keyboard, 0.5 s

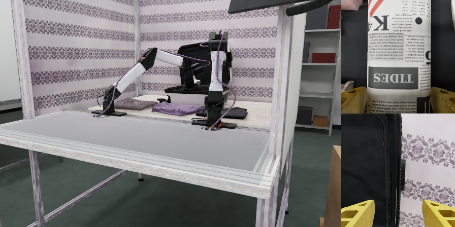R 351 4 1838, 34 -5 94, 92 -16 -35, 45. L 134 256 1811, 15 88 44, 86 11 -50, 60. Camera 312, 0 20 98, 100 0 0

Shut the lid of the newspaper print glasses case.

R> x1 L> f1 x6
